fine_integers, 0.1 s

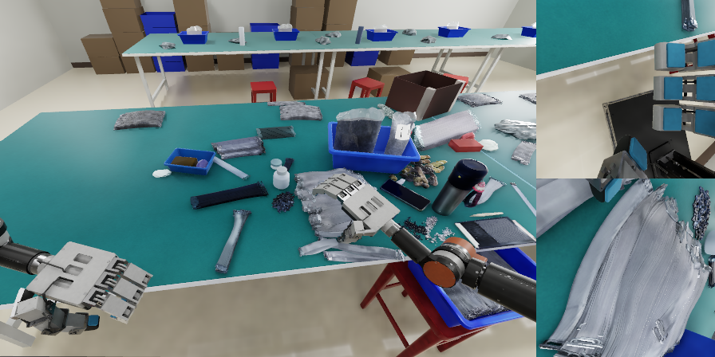R 609 -233 49, 28 1 -96, -96 -4 -28, 140, tips -102 -34 149, -162 -198 129, -133 -217 126, -105 -236 123. L 310 350 81, 4 -3 -100, 31 -95 4, 18, tips -99 70 133, -89 99 124, -63 114 123, -35 126 115. Base. Head 0 41. Camera 126 1 655, 75 0 -66, 0 -100 1
60854,-23292,4906,-21057,20290,-2904,13969,-10168,-3440,14929,-16194,-19808,12861,-13347,-21717,12588,-10459,-23586,12345,31046,35002,8079,30653,4891,489,1806,-9923,6955,13302,-8887,9874,12449,-6317,11444,12318,-3540,12579,11459,0,0,0,1,7169

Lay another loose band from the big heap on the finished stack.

60775,-23142,4891,-21048,20290,-2883,14200,-10170,-3490,14917,-16181,-19791,12873,-13330,-21694,12604,-10433,-23548,12370,31045,34980,8083,30653,4883,477,1884,-9915,7014,13259,-8887,9873,12448,-6268,11357,12249,-3495,12491,11373,14,-17,-3,0,7169
